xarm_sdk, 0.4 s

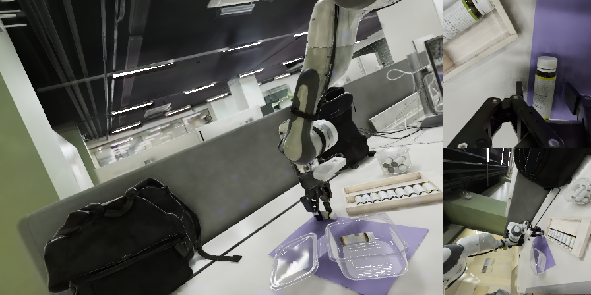R 622 13 18, -1 0 -100, -7 100 0, 48. Camera 55 588 411, 88 -47 -6, -45 -81 -37
arm.set_servo_cartesian([621.6, 13.2, 18.0, -179.8, -0.5, -176.2])
arm.set_gripper_position(497)

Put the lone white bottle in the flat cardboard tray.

arm.set_servo_cartesian([621.8, 14.1, 17.1, -180.3, 0.0, -177.3])
arm.set_gripper_position(78)
